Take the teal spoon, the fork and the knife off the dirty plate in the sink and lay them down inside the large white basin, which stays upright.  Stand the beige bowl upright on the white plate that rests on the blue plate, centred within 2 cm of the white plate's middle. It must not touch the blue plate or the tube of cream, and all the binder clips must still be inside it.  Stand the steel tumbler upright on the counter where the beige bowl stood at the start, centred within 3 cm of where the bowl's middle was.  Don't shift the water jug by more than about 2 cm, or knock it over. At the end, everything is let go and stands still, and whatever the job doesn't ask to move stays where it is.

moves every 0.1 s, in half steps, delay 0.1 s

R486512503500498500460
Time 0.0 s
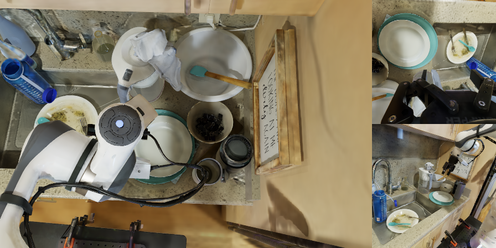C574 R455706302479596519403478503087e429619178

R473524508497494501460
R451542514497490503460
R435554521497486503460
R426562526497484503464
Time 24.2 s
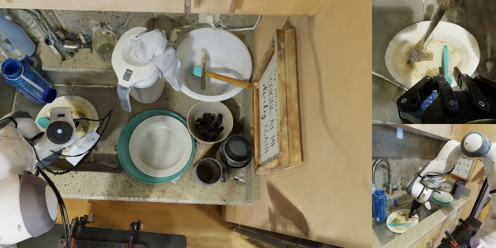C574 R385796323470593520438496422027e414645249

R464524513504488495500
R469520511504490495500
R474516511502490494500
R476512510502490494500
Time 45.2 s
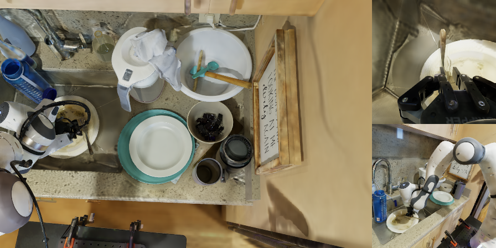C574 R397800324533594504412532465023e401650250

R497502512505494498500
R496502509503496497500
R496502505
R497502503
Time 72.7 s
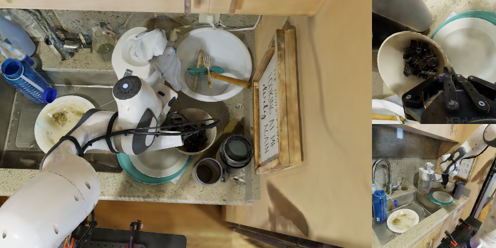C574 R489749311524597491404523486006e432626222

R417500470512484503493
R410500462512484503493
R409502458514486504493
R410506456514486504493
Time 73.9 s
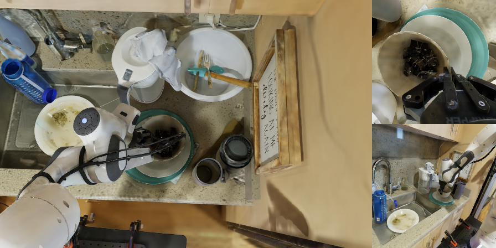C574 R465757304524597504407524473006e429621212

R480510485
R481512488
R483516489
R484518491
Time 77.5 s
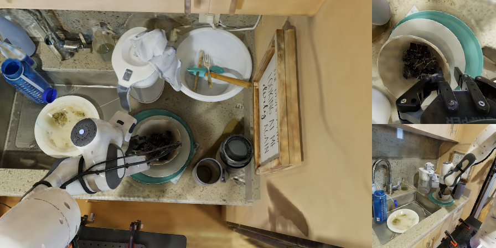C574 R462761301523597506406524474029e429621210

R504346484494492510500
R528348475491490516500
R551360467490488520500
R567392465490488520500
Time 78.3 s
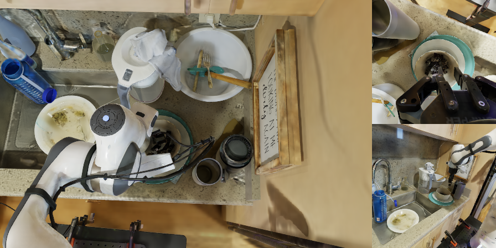C574 R478728292512599499406511467029e432618188

R563464483495488513500
R568468483496490514500
R573472481499490513500
R570476484499490513500
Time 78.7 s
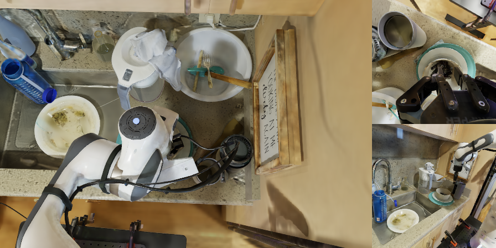C574 R487724287507600497407506464029e433619187

R575482481500490511500
R574488483500490511500
R572492484500490511500
R552496496499492508500
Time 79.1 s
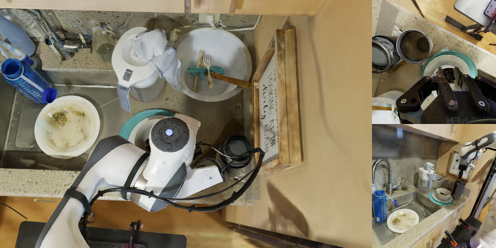C574 R499722281502600498408501460029e434619187

R546498500500492506500
R538502503500492504500
R536502502500494504500
R534502501500494504500
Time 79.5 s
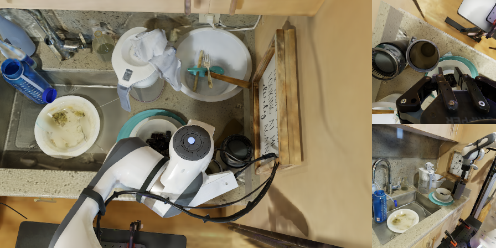C574 R504722279501600498409500459029e435619188

R531502504500494504500
R528500505500494504500
R527500507500494504500
R525498508500496504500
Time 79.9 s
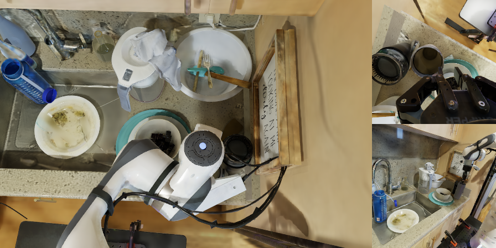C574 R508723276499600498409499458029e436619190

R525498508
R520498508
R515498511
R510496513
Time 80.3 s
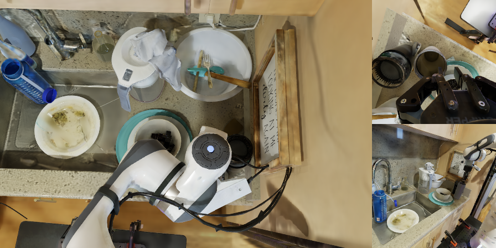C574 R511724275499600498409498458029e436619191

R509496515
R506494516
R507496514
R505498509
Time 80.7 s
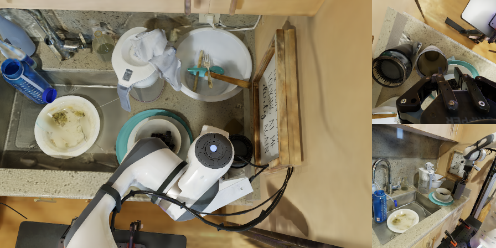C574 R511723276498600499410497457029e436619192

R502500505
hold
hold
hold
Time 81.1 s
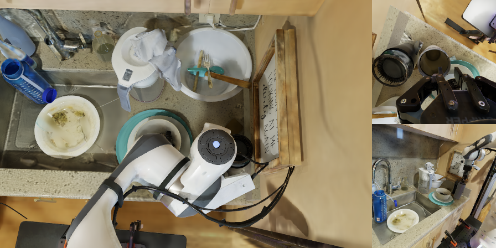C574 R512723277498600498410497456029e437619194

hold
hold
hold
hold
hold
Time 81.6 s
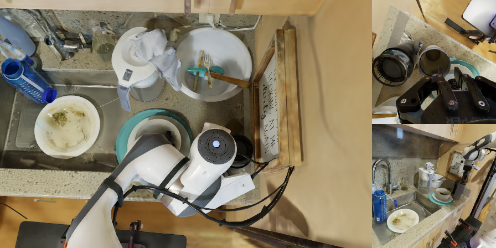C574 R512724277498600498410497456029e437619194

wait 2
R493514491
R489530485
R487546484
R489552489
R495550496
R498538499
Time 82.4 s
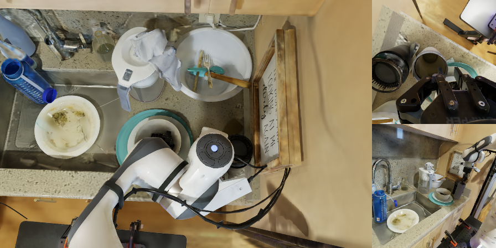C574 R510729275496600497410495457029e437619194

R504534502
R505532504
R507532505
R507534505
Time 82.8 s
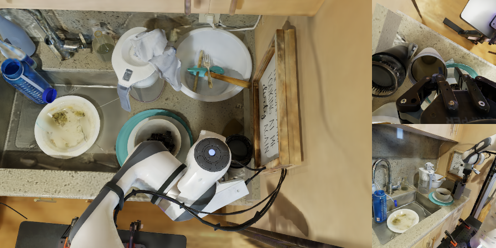C574 R509732275496600497410496457029e437619195

R507534505
R506534502
R506530502
R507524503
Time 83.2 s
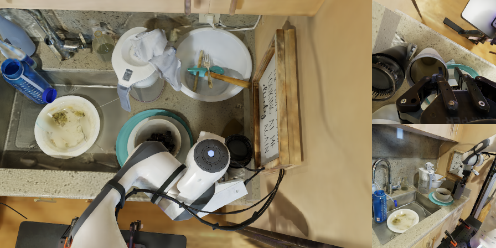C574 R509735274496600497410496457029e437619196

R507518505
R507514505
R507512505
R507512503
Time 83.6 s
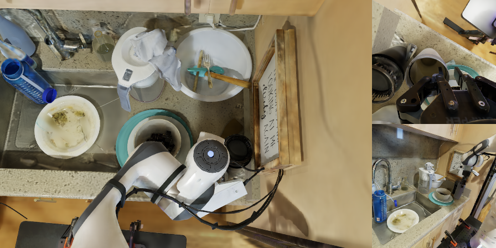C574 R509736275496600497410496457029e437620197

R506512502
R504510502
R502504501
hold
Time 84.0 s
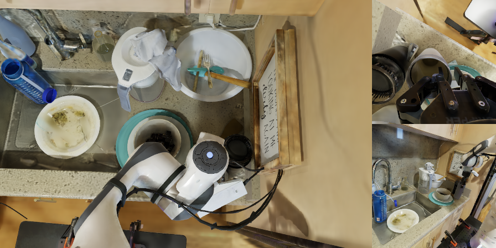C574 R510737275498600498410497456029e437620198

hold
R500498500502498501470
R500498500502498501470
R501498498502500501473
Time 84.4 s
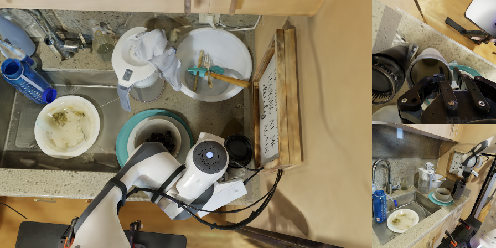C574 R510737275498600499410497456016e437620198

R499498497500500500483
R499498497500500500493
R498496499500500500493
R499484502500500500493
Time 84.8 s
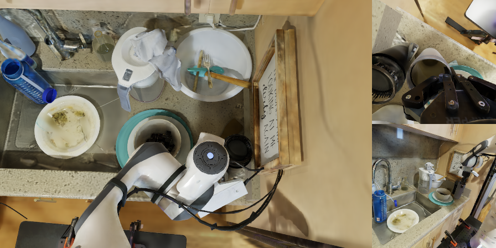C574 R510737275498600499410497456007e437620198

R498472504
R500442511
R499414517
R500420515
R501438509
R500462500
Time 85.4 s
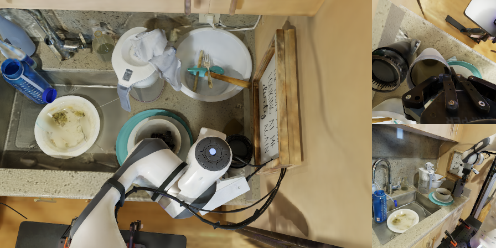C574 R510730278497600500411497455007e437619196

R500478496
R500482496494502498493
R502482496
R503486499
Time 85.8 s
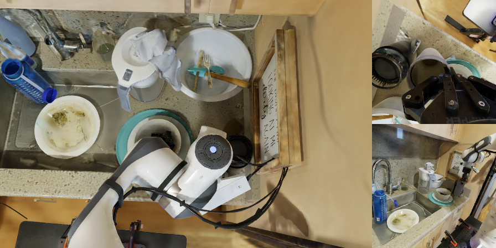C574 R510728277497600499411497455007e437619194

R503490499
hold
hold
hold
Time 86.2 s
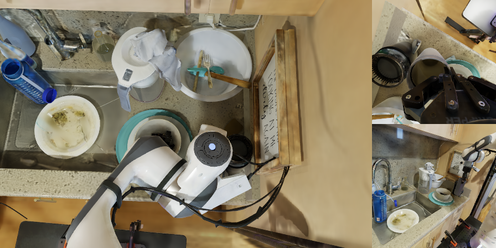C574 R510726277498600499410497456007e436619194

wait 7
R494500519
R488498538
R487496568
R486496590
R492500607
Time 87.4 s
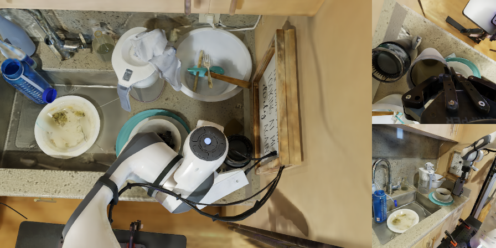C574 R508725283498600499411498455007e436620197

R498506614500502500493
R508512616
R516516617
R521520615
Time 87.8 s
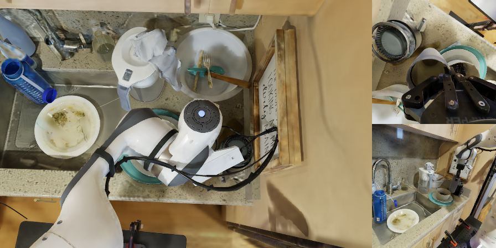C574 R507725297499600500411499455007e436622208

R526524615
R523520585
R524528577
R524532568
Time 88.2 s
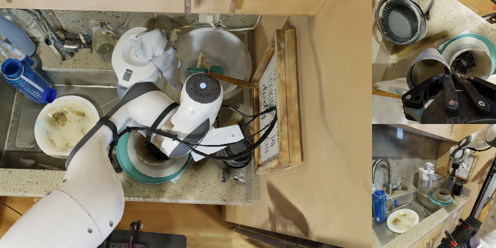C574 R509727309500600499410499456007e436625220

R522534566
R520530552
R517534542
R514534534
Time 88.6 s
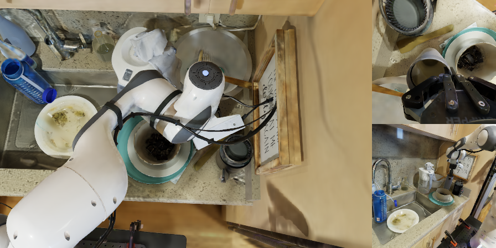C574 R511730315500600499410499456007e437629228

R511534531
R510532528
R509530525502498505493
R511528526
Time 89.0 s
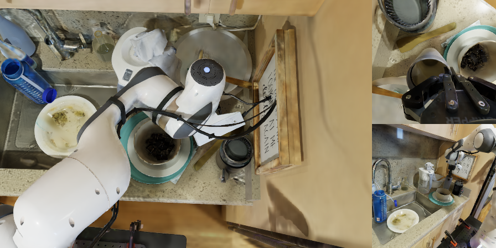C574 R511734318499600498410498457007e438632232

R511528526
R511528526
R508524523
R507520520
